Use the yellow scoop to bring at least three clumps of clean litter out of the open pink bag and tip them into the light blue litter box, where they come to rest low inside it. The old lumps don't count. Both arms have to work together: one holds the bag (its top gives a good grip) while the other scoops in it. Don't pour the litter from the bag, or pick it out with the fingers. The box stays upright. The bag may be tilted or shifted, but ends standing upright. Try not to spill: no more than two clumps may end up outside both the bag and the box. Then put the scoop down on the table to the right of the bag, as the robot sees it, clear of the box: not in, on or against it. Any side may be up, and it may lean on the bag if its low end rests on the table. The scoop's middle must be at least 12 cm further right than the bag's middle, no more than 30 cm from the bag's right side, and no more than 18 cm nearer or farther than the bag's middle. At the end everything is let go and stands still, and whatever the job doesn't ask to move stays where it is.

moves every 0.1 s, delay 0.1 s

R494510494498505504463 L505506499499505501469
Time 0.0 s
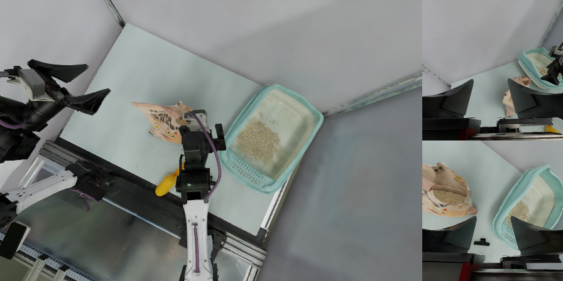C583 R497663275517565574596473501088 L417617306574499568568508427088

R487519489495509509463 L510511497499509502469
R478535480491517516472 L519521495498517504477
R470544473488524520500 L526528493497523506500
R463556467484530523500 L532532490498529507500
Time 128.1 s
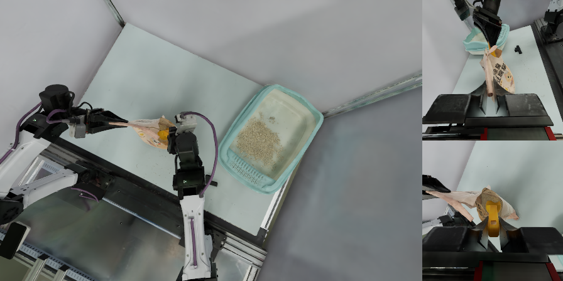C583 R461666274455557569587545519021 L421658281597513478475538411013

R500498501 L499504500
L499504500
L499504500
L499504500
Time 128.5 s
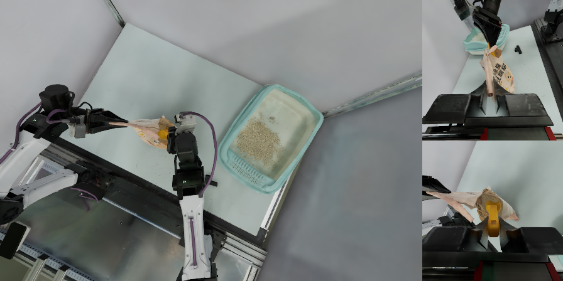C583 R460666274456556570587545519021 L421658281597513478475538411013

L499504500
R499496499500499499490 L499504500
R499493498500498497490 L499504500
R499489499498496496490 L499504500
R500485500496494496490 L499504501
R502486504493491496490 L499504500
R503496505488490498490 L499504500
R502508504483489497490 L499504500
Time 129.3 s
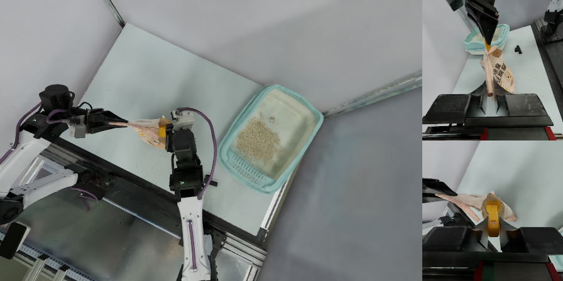C583 R460659276456557569588541522021 L421658281597513478475538411013

R501514501480489497490 L499504501
R499516497482491497490 L499504500
R497516493484492497490 L499504500
R497519488488494498490 L499504500
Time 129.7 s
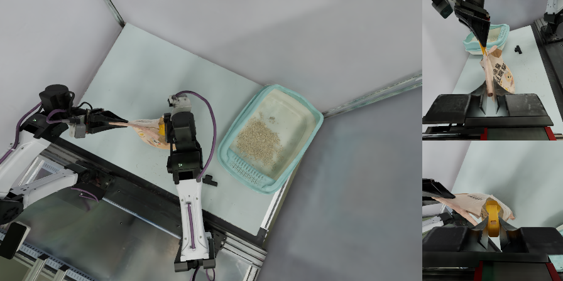C583 R460660280455567559589540523021 L421658281597513478475538411013

R496518489492495499490 L499504501
R498516492496496500490 L499504501
R498516493497496500490 L499504500
R498509495498497501490 L499504500
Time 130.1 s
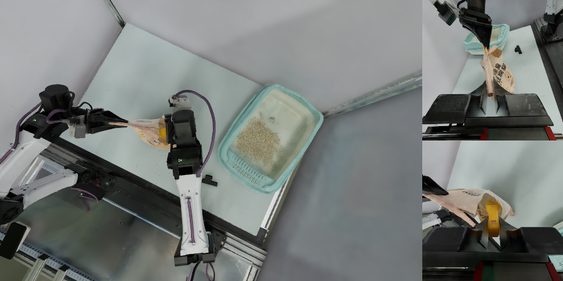C583 R461664279455571554589540522021 L421658281597513478475538411013

R499507496499497500490 L499504500
R499507497498497500490 L499504500
R499507497498497500490 L499505500
R499507497498497500490 L499504500
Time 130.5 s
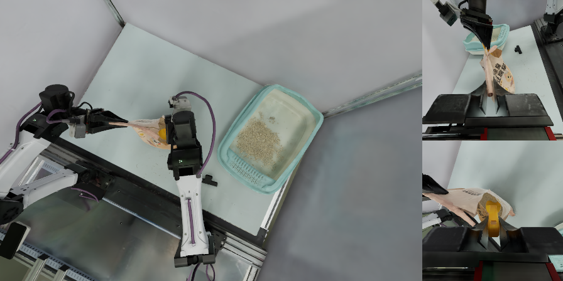C583 R460664278455570555589540522021 L421658281597513478475538411013

R499507497498497500490 L499504501498499502490
R499507497498498500490 L499504500
R499506497 L499504500
R500506498 L499504500
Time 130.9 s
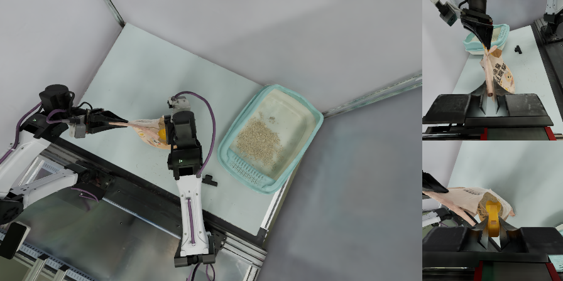C583 R460664278453570554588540525021 L421658281597513478475538411013

R501505498 L499504500
R501505499 L499504501
R501505499 L499504500
R501504499 L499505500498499502490
R501504499 L499504500
R501504499 L499504500498499502490
R501504499 L499504500
R501504499 L499504500
R501504499 L499504500
R501504499 L499504500
R501504499 L499504500
R500503499 L499504500
R500503499 L499504500498499502490
R500503499 L499504500
R500503499 L499504500
